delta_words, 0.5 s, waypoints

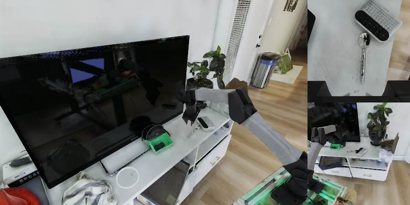R 228 618 776, 24 89 39, 82 2 -57, 30. Camera 734, 0 51 86, 100 0 0

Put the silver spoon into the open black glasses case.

R right 6 down 15 near 6 tipnear 2 tipright 2 close 1
